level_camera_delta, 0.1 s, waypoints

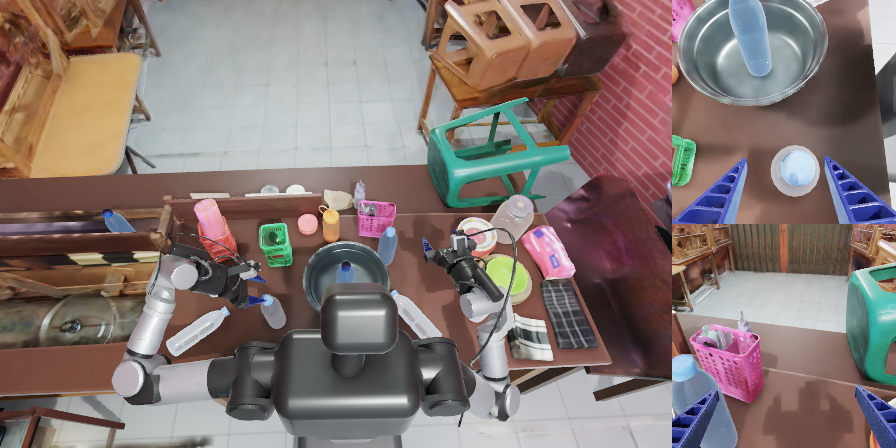R 322 1064 608, -27 24 93, 96 0 28, 103. L -243 1068 420, 68 72 10, 15 0 -99, 62. Camera 1339, -2 85 52, 100 2 0

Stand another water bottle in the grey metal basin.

L462500485500496503501
